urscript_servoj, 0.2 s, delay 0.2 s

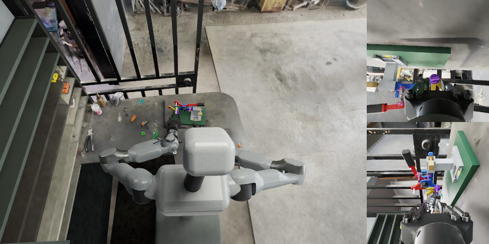R joints -31 21 -47 119 145 14 -27, 455 -44 99, 72 70 0, 0 -1 -100, 32. L joints 14 -47 50 -118 109 -4 65, 555 74 82, 92 -13 -37, 11 99 -6, 32. Camera -184 39 1283, 49 -1 -87, -2 -100 0
servoj([-0.5391, 0.3597, -0.8274, 2.0741, 2.5326, 0.2498, -0.4755]) # right
rq_move(165) # right
servoj([0.2411, -0.8131, 0.8683, -2.0526, 1.8986, -0.0692, 1.1287]) # left
rq_move(165) # left

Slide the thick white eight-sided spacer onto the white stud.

rq_move(164) # right
servoj([0.2547, -0.7889, 0.8690, -2.1360, 1.8757, -0.0904, 1.1918]) # left
rq_move(138) # left
